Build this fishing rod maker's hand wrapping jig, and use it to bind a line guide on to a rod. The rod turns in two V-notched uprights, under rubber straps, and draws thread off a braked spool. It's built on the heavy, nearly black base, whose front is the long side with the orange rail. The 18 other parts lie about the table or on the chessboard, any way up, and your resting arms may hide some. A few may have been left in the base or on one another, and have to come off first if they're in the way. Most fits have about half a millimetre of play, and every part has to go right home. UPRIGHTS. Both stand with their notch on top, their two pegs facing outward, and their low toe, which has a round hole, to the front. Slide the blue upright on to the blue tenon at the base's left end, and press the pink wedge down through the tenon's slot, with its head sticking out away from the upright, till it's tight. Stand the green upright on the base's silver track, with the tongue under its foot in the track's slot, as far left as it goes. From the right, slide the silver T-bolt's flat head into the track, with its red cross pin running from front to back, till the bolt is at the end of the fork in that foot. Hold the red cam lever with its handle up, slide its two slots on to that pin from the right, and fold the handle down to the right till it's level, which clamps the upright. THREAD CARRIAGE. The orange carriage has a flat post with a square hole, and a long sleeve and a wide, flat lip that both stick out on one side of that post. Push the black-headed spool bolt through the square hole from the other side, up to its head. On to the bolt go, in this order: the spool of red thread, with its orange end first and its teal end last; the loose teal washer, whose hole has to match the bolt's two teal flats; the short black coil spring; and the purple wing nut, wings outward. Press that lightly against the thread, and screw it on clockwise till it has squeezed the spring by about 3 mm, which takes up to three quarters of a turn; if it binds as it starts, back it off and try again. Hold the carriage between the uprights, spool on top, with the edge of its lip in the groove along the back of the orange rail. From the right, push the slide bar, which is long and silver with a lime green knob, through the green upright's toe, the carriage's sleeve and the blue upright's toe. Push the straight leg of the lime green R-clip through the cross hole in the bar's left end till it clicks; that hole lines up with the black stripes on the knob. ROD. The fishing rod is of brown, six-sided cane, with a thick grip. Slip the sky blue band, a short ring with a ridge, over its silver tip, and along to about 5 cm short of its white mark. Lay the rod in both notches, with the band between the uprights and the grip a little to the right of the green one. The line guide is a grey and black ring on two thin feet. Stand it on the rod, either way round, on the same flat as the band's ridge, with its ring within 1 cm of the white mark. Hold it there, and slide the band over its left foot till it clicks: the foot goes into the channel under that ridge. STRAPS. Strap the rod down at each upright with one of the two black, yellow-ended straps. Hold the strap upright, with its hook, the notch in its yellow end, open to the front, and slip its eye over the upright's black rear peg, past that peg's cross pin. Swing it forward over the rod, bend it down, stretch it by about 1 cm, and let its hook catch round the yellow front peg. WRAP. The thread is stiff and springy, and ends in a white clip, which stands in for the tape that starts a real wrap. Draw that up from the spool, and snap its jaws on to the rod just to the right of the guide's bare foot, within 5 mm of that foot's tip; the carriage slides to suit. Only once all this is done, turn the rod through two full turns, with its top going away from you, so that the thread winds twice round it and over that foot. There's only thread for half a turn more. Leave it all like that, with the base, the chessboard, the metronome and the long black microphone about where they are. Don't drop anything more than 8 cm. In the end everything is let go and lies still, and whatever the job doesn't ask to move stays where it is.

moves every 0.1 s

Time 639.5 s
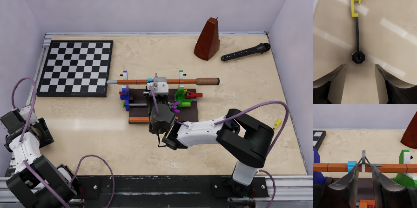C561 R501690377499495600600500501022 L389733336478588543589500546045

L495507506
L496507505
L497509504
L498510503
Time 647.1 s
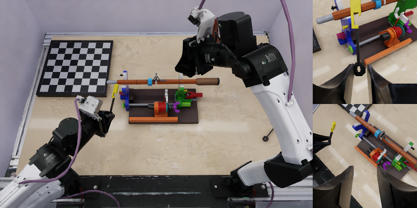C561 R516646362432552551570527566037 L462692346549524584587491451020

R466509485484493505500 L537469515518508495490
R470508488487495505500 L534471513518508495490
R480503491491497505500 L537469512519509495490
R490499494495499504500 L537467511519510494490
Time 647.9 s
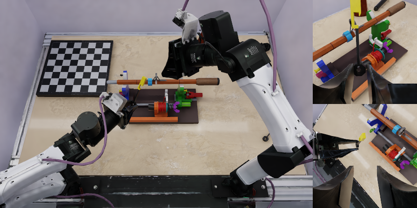C561 R508650359428556541567538564037 L483686352565507575575504434020

R499496496 L528461503517510492490
R499496497 L524460503516509491490
R500497498 L520460502514508492490
R501497499 L518462502512506492490
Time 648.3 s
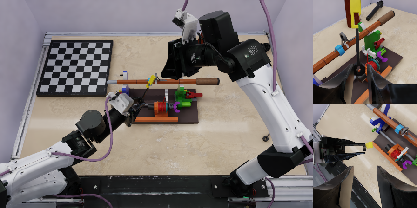C561 R507649358427556540565540564037 L489683353571500570570509429020

R501497499 L515465501511505493490
L514469501510505493490
L513472501509505494490
R500503501 L513473501508505494490
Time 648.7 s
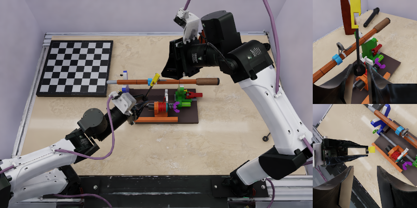C561 R507648358426554541565539565037 L492680353574496567567511427020

R500504502 L511473501508504494490
R500505501 L508474501507503494490
R500504501 L506477501506502494490
R500503501 L505478501506501495490
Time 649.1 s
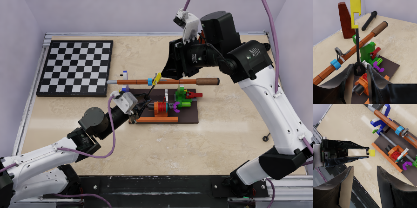C561 R507648358426554541565539565037 L494679353576493565565512425020

L504479501505501495490
L503480501505501495490
L503480500505501495490
L503482500504501495490
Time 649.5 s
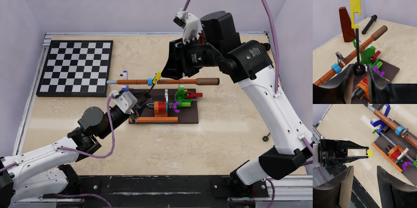C561 R507648358426554541565539565037 L494676353576490565565513425020

L502489500503500497490
L501495500
hold
L500502500
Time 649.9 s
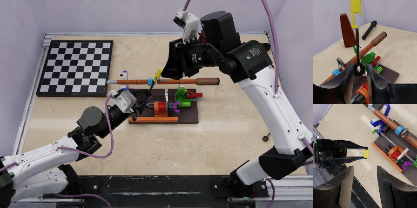C561 R507649358426554540565539565037 L495673353576486564565513425020

L499502501
L499502501
L499502501
L499502501
L499502501
L499502501
L499502501
L499502501
R496505503 L499502501
R492509505 L500502501
R489511507500499500500 L500502500
R488512508 L500502500
R489510508 L500502500
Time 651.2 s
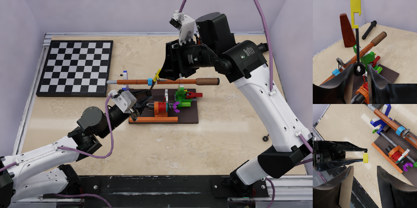C561 R505651359427555539565540565037 L495673353576486564565513425020

R490507507
R490505506
R490505506
R491507507
